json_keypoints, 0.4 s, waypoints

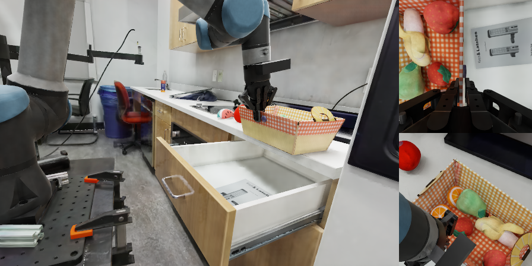R 622 18 85, 25 1 -97, -97 -2 -25, 7. Camera 217 -464 175, 38 89 -26, 92 -38 7
{"arm": {"points": [592.6, 16.9, 201.0, 635.5, 17.8, 88.1, 609.2, 17.3, 81.4]}}

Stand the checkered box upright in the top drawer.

{"arm": {"points": [463.7, 5.4, 292.0, 508.2, 7.9, 180.1, 489.0, 6.9, 174.3]}}
